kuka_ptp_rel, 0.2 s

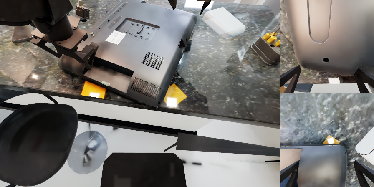R joints -95 9 109 -48 -111 -60 67, 755 -163 43, 17 -19 -97, -41 -91 10, 100. L joints 106 -45 -115 122 104 53 -70, 485 219 41, 5 11 -99, -35 -93 -12, 100. Torso joints 44. Base. Camera 218 24 308, 50 0 -87, 0 -100 0

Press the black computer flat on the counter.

R: PTP_REL {A1 0.29, A2 0.72, A3 -0.18, A4 -1.63, A5 -0.26, A6 -0.45, A7 -0.86}
R: GRIP(99.0)
L: PTP_REL {A1 -0.54, A2 -0.85, A3 0.38, A4 -0.11, A5 0.31, A6 -0.01, A7 0.11}
L: GRIP(99.3)
